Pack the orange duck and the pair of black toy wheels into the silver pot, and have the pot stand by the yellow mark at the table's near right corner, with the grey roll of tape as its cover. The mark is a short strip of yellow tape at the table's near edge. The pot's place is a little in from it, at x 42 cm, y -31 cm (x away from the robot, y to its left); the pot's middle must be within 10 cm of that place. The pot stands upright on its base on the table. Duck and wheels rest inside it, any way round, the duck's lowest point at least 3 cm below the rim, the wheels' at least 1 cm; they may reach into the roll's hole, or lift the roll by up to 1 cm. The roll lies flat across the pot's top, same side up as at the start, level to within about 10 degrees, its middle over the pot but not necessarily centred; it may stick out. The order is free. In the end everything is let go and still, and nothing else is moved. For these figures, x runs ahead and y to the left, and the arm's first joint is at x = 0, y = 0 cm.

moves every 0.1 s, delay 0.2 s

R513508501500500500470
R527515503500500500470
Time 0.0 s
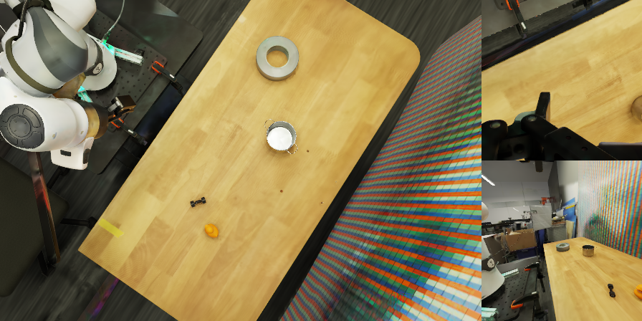C583 R420750301512596524582476552083e345687383

R550528505498500501472
R568538506498500502481
R579545507497501503490
R583548507496501503500
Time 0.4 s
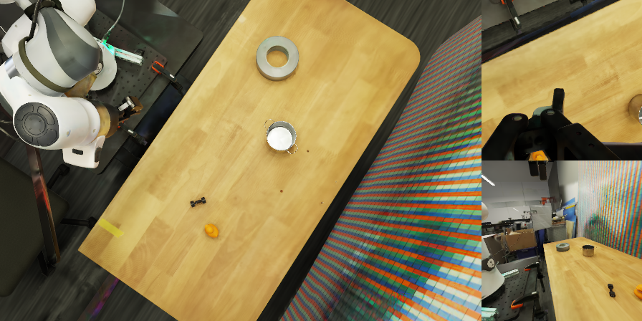C583 R429755302512597523581477554054e348686381

R583548506496501503500
R582547505496501503500
R582546505496502503500
R584545504496502503500
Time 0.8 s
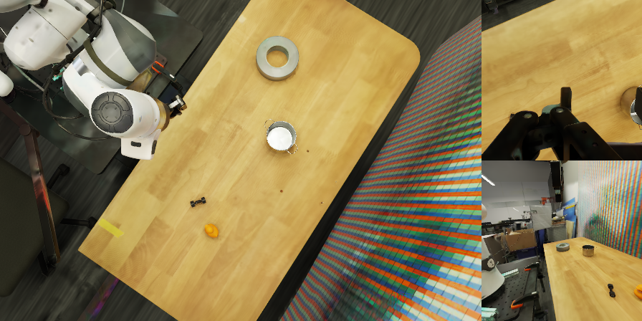C583 R453769306509598517581483556052e359682373

R586543504496502503500
R588543503496501503500
R589544502496501503500
R589545500495501503500
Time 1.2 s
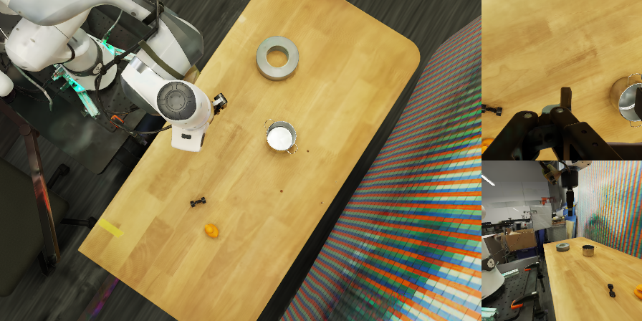C583 R475783309507599512582488556052e375680363

R589546499495501503500
R590546499495501504500
R590548500495501504500
R590550500494501503500
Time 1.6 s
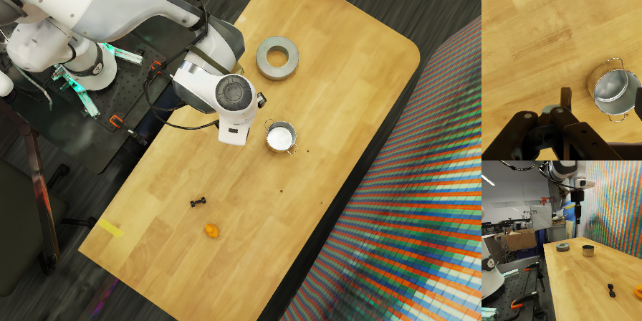C583 R498796312504600507582493557052e395684353

R587556499495501502500
R582560499495501502500
R563559497496502501500
R546555495497502501500
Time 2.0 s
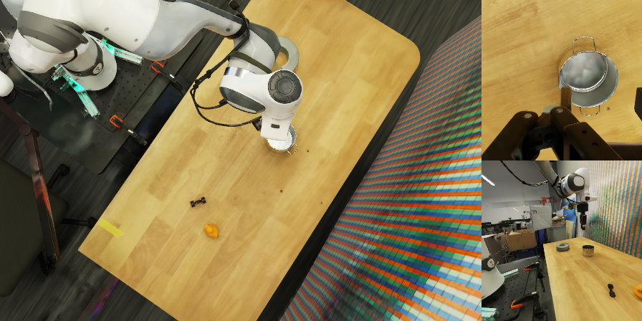C583 R519811315500600503581498558052e414694345

R529537492
R519518491
R514503491
R511495493
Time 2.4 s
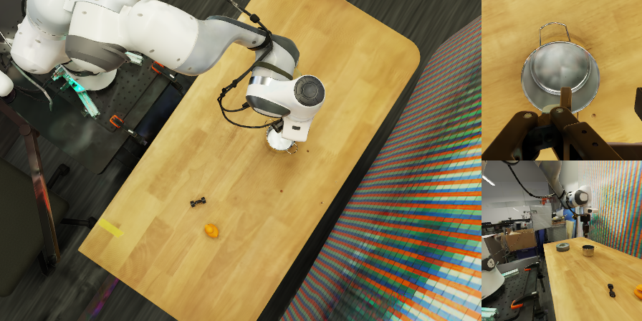C583 R528826315499600502582500558052e426704341

R508494495
R506496496
R504498497
R502500498
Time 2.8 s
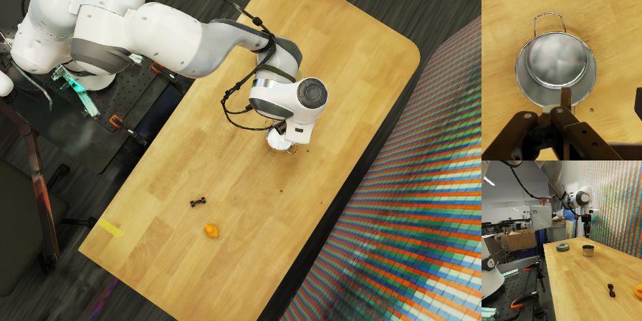C583 R531825314500600501582500557052e427705341

hold
hold
hold
hold
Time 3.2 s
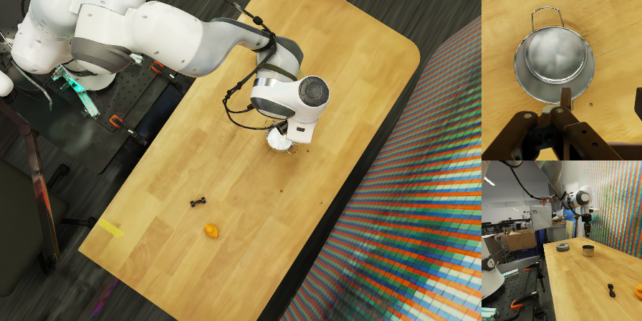C583 R531825313500600500582500557052e428706341

hold
hold
hold
hold
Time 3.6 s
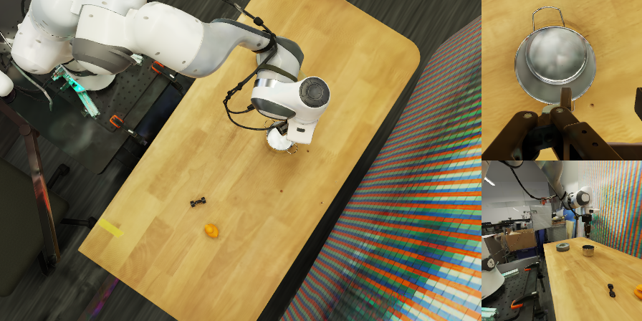C583 R531825313500600500583500556052e428706341

R501512502
R502525503
R503541503
R506552502
R507557501
R508557499
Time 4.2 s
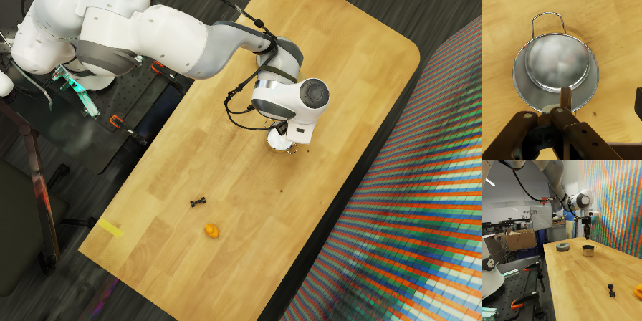C583 R530833314498600500582502557052e431710340

R508546498
R508535497
R508520497
R507510498
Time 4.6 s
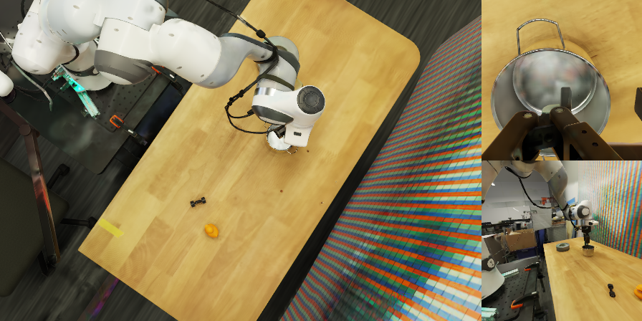C583 R530849315497600501582502557052e436716339

R506503498499500497460
R505500498499500497460
R505499498499500497460
R504500498499500498460
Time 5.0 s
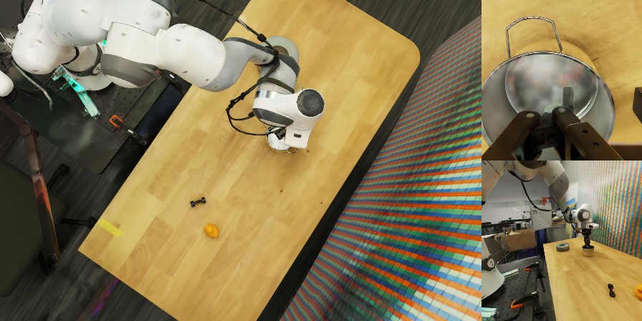C583 R531852315498600501582502557040e438719338

R504500499500500498469
R502500499500500498477
R502500500500500499486
R500501500500500499495
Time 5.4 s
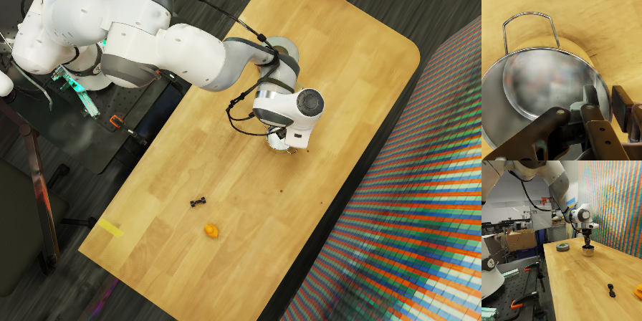C583 R532851314499600500582501557006e438719338

hold
hold
R499502501
R498502501
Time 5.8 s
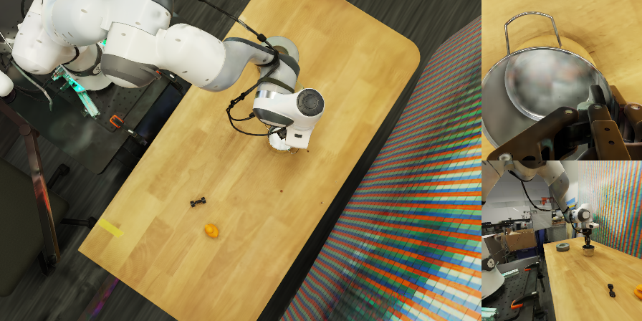C583 R533851314500600500582500557005e438719338

R498502501
R498502501
R498502501
R496490500
R494478499
R477469490500498500496
R459460481500497500496
R435461470501490501496
R418464463501484501496
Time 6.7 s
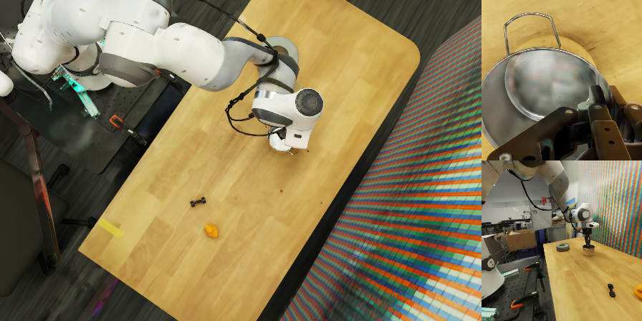C583 R531849312501600499582500557005e435716338

R407471461501478501496
R404477463502475501496
R404481467502473501496
R407483469502472500496
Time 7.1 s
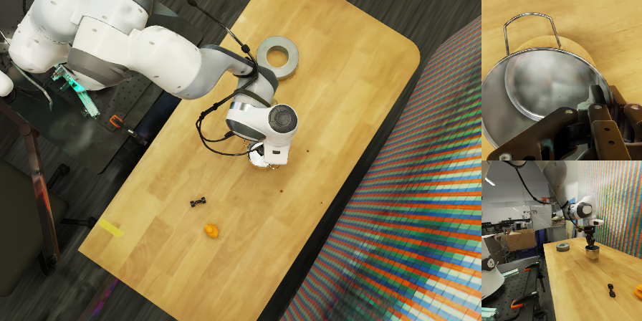C583 R509843297500600499572501570005e424706334

R409484469501472500496
R411484469501472500496
R412483468501472500496
R414483467501472499496
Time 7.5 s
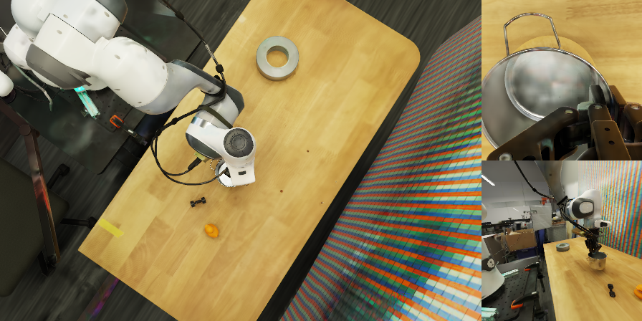C583 R483843284499600500552501586005e412698330

R415484466501472499496
R416484466501472499496
R417485467501472499496
R419486466501472499496
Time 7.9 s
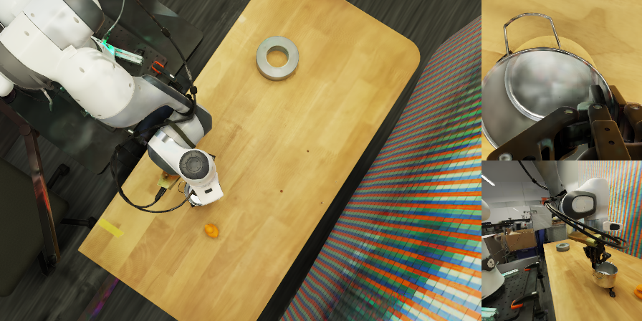C583 R457843271499600500528501596005e401694327

R420486466500472498496
R421487465500472498496
R424490465500476499496
R427493466500480499496
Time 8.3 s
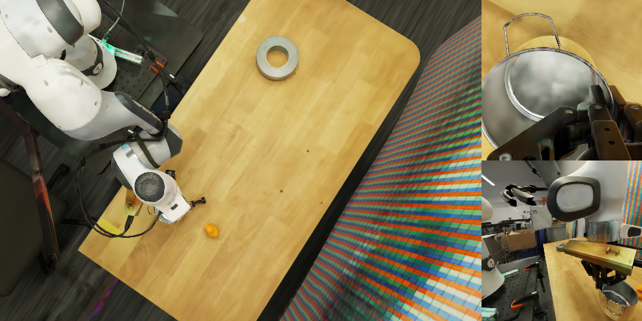C583 R432842259499600500501500600005e391692325

R447501474500486499496
R465509483500491499496
R486509492501494498496
R498507497501496498496
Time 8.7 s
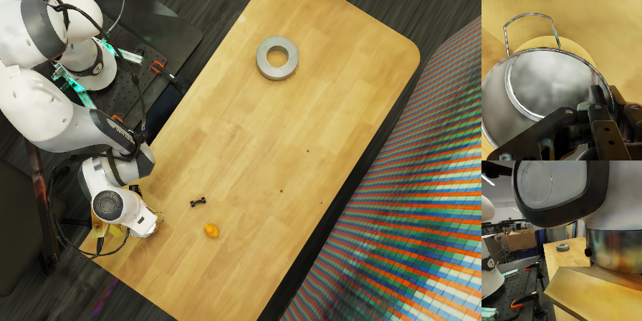C583 R411842250499600499487501599005e385692322

R503502497501497499496
R503498496
R503496495
R503495495
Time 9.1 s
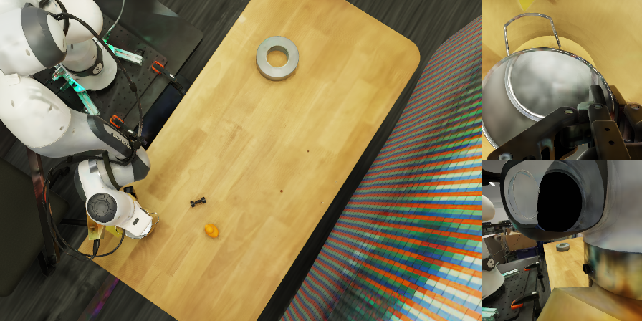C583 R410845250499600500485500599005e384693320

R503496496
R503496497
R501498499
hold
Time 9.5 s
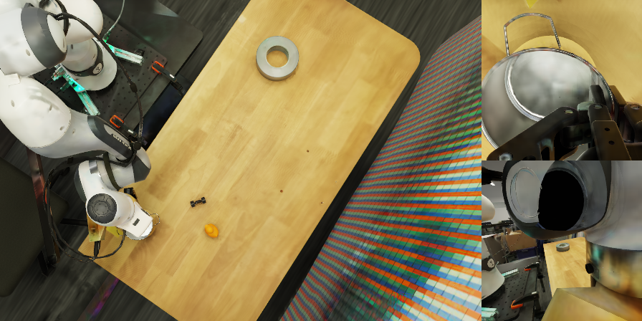C583 R411845249500600499484501599005e384693320

R498499502
R498500502
hold
hold
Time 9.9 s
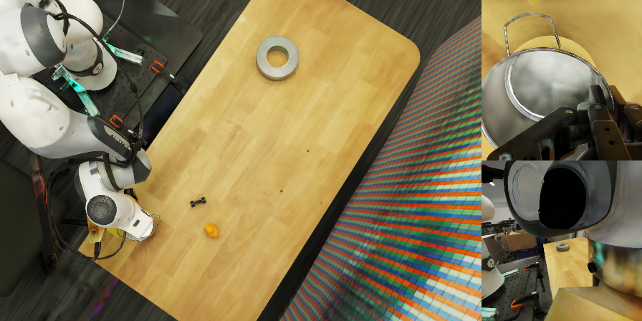C583 R411844249500600500483500599005e384693320

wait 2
R501506499
R501513498
R501518498
R501521498
R501518496
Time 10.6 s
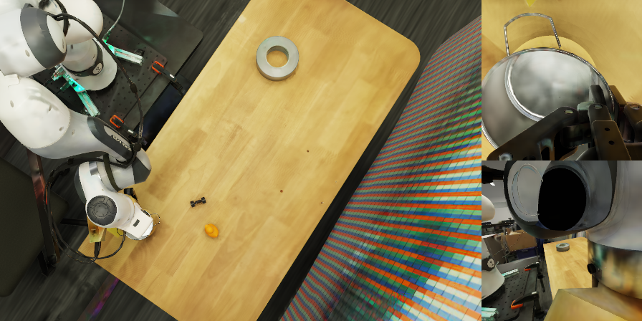C583 R411846249499600501483499599005e384693319

R501514495
R501510494498500500530
R500508494498500500530
R500506494497500500527
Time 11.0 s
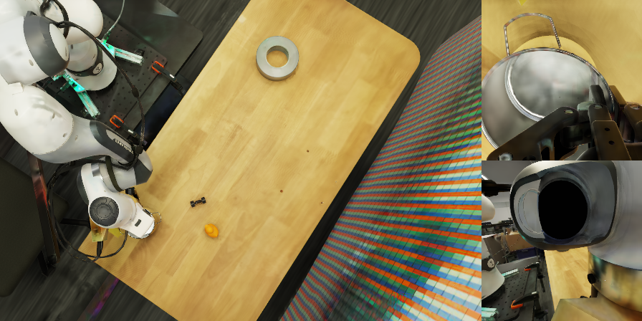C583 R411849250500600502484498599007e384695317

R500506495497500500519
R499490496498500500511
R499475496
R503460498
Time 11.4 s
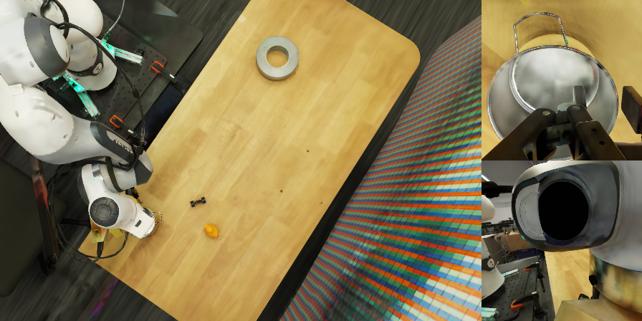C583 R411849249500600502484498599034e384695317

R507449501
R528452506499497500510
R547460510499494500510
R567477513499492500507
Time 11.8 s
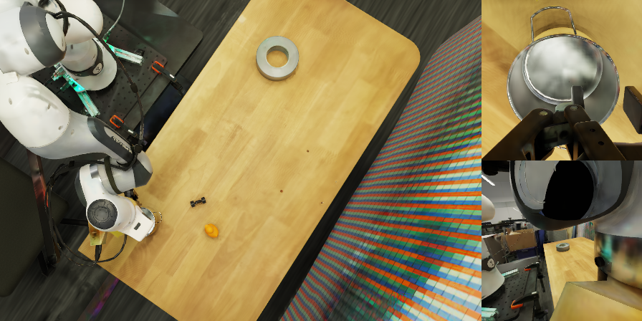C583 R414839247500600501483499599037e384692322

R581492515500492501500
R585505514500493501500
R583514511500493501500
R561525504500495502500
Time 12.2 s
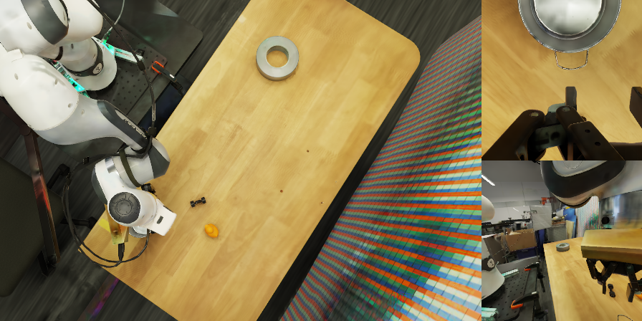C583 R436831252502600500473500596044e388690326

R540534499500497502500
R518530495
R506523492
R502514491498502502500
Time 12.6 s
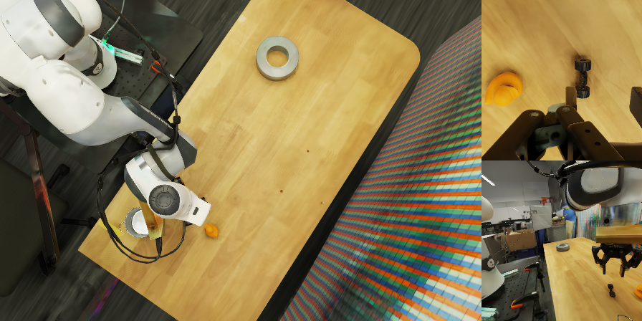C583 R452836256501600502466498594044e394693323

R502507492497502501500
R502505493497502501500
R501505495497502501500
R501505496497502501500
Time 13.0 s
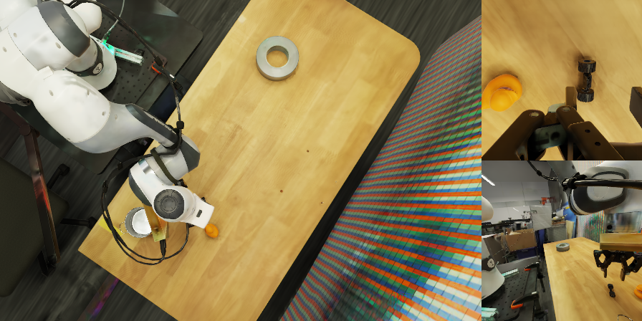C583 R452838254501600502467498594044e395696320

R501505498
R501504500
hold
hold
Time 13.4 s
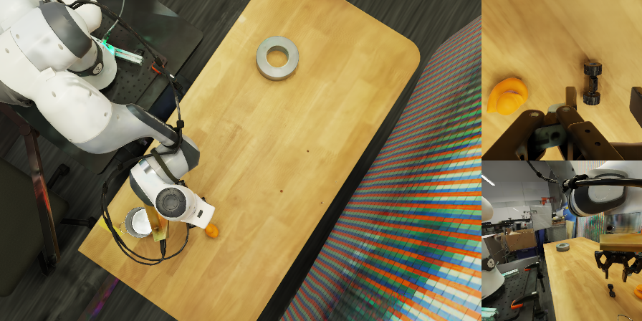C583 R452840253500600500468500595044e396696320

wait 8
R501507501
R502515502
R503523503
R504530504
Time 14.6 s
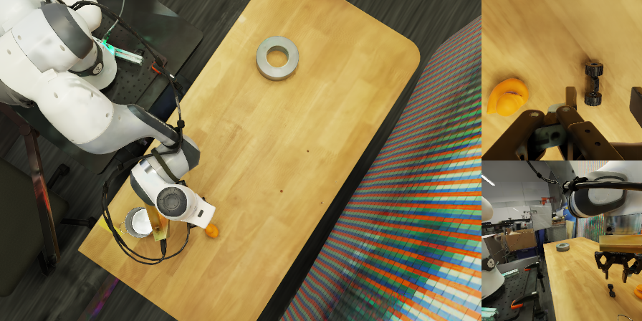C583 R453841253500600500468500595044e397697319

R504534504
R503535503
R503534500
R502533498
